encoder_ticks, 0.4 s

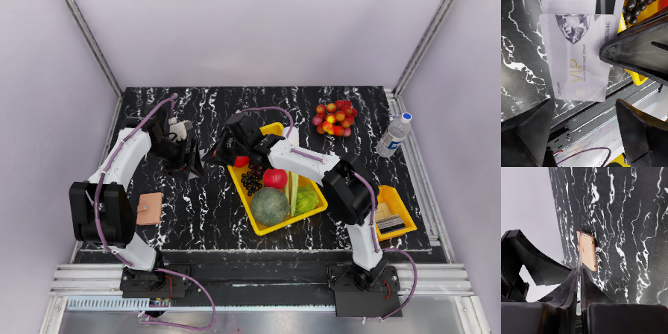R joints 47 118 90 -8 -16 69, 333 162 155, 34 75 -56, -7 -57 -82, 2. L joints -5 92 74 -63 31 -1, 277 200 149, 11 -52 -85, -12 -85 50, 67. Camera -172 14 963, 50 1 -86, 0 -100 -1
2580,3394,3077,1955,1871,2836,2,1996,3094,2892,1336,2397,2032,67

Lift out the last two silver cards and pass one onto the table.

2580,3394,3077,1957,1871,2836,0,2010,3097,2920,1304,2400,2048,68
